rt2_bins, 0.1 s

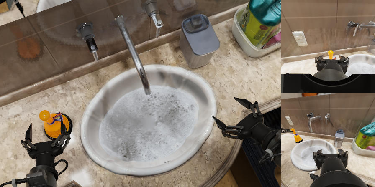R 305 -334 180, 79 23 -57, 28 -96 1, 89. L 468 170 168, 87 -19 -45, -21 -98 -1, 89. Camera 167 -7 1178, 26 -11 -96, -38 -92 0

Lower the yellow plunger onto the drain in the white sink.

0 128 128 128 128 128 128 0 135 127 124 128 128 128 95
